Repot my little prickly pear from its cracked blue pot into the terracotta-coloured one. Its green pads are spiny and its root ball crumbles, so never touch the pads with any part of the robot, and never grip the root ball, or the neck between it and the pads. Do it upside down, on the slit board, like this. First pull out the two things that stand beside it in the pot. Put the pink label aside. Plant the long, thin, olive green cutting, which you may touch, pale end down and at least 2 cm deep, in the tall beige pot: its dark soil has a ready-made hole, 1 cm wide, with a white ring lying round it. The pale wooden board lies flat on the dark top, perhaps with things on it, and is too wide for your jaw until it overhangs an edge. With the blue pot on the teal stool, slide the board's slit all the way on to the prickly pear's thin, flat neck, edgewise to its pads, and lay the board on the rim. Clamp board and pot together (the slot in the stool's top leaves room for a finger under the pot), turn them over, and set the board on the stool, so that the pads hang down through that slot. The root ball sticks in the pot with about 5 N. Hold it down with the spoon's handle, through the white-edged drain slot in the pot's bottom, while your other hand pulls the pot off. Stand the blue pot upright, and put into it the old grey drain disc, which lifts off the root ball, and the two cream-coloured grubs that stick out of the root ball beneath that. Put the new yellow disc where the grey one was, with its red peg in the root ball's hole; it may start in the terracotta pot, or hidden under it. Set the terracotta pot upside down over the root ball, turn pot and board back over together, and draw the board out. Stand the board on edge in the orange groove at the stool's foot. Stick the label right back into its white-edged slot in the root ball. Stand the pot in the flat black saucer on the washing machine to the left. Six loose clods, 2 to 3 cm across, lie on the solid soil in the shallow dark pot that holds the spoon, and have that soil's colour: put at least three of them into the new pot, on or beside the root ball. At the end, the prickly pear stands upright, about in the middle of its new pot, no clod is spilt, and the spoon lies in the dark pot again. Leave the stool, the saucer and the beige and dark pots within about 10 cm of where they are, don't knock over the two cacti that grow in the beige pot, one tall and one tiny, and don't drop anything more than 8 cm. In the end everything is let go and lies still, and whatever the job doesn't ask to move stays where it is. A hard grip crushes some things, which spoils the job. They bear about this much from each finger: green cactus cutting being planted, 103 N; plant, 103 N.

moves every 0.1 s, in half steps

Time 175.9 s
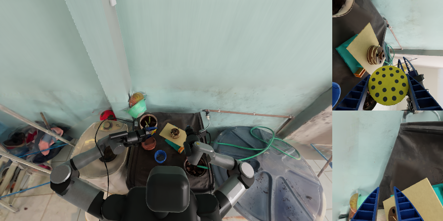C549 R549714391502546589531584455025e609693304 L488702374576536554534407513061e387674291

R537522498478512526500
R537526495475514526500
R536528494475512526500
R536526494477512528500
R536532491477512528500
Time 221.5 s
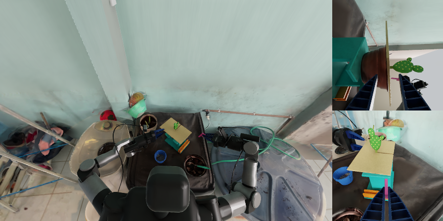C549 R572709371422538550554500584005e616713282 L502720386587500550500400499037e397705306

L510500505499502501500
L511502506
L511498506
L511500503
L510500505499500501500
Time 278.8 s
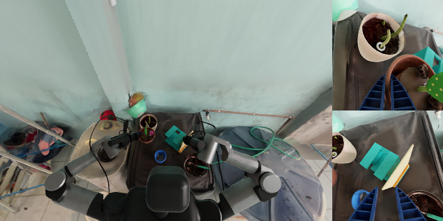C549 R542700358485577562597524494030e611658290 L455721382543556571587453484008e382677283

L430526490500476503493
L434526491499478501493
L434528491499478501493
L432530493499476501493
L437532491499478501493
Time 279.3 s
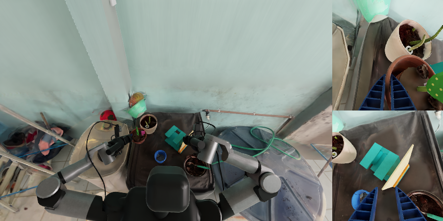C549 R542700358485577562597524494030e611658290 L438727380526556579588453504008e381672275

L437532491499480501493
L434534491499480501493
L435534490499480501493
L437536488499480501493
L437538488499480501493
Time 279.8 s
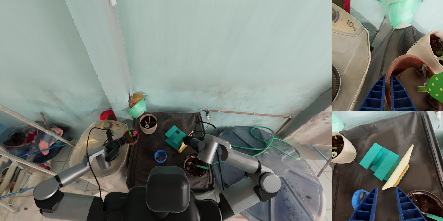C549 R542700358485577562597524494030e611658290 L421734379511556582586453521008e381669270

L437538488499482501493
L437536486499482501493
L434538486499482501493
L435536487498482504493
L435536484500484503493
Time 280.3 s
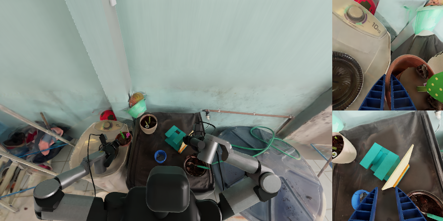C549 R542700358485577562597524494030e611658290 L406742376497556583581453534008e381668269

L434536483501484501493
L434538480499484501493
L435536478500486503493
L433536478503488503493
L434538477500488503493
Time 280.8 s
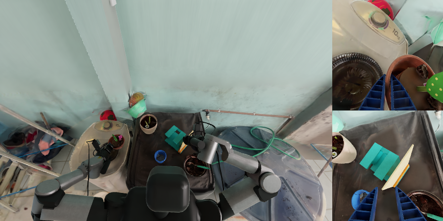C549 R542700358485577562597524494030e611658290 L390750372487554583576452543008e381669267

L436536473500488503493
L437532474501490501493
L440532474500492503493
L461522482500494503493
L471518484
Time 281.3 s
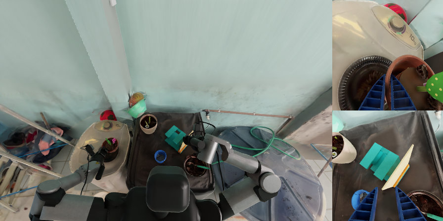C549 R542700358485577562597524494030e611658290 L378756367481553583573452548008e380669267

L469516485501496501493
L468518484
L473516487
L479514490
L482512490499498501493
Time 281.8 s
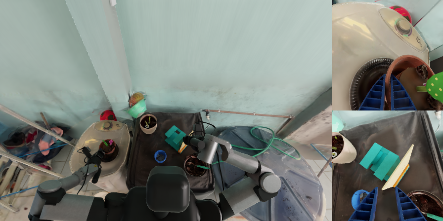C549 R542700358485577562597524494030e611658290 L372759364479552583572452549008e380670267

L486510491
L489508491
L487506493501498501493
L487508493
L487508493
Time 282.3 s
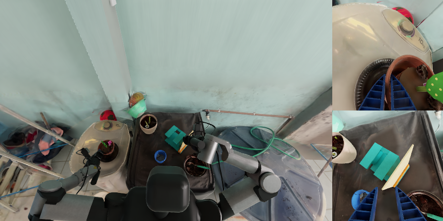C549 R542700358485577562597524494030e611658290 L370760363478551583572451550008e380670267

L490506493
L493506496
L497504497
L497504497
L497504497
L497504497
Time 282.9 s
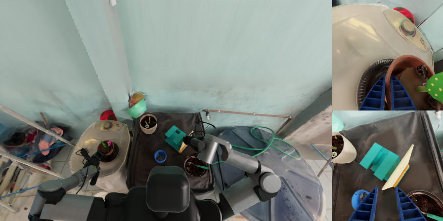C549 R542700358485577562597524494030e611658290 L369760363477551583572452550008e380671267

hold
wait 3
L500512497504498499493
L499524493509496497493
L500522492
L499516493504498502493
